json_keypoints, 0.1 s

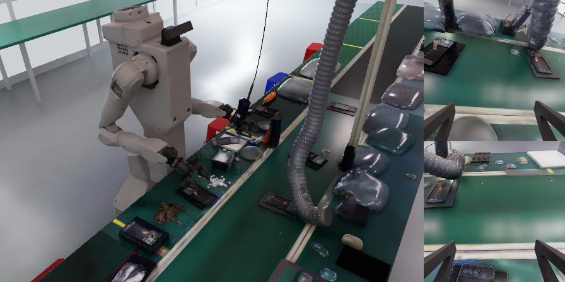R 435 -251 152, 93 -2 -37, -3 -100 -1, 89. L 445 249 161, 93 -13 -33, -5 -97 22, 89. Camera 1213 -1355 1318, -45 69 -56, 84 55 0
{"right": {"points": [323.8, -248.5, 196.8, 436.8, -196.6, 152.8, 433.7, -306.0, 151.8]}, "left": {"points": [333.3, 264.4, 201.0, 442.4, 196.0, 172.8, 448.4, 302.5, 149.2]}}

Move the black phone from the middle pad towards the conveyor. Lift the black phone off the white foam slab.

{"right": {"points": [317.7, -244.2, 198.5, 429.2, -192.8, 150.4, 425.4, -302.1, 149.2]}, "left": {"points": [339.6, 284.6, 200.1, 433.8, 198.0, 168.4, 460.2, 302.2, 149.8]}}
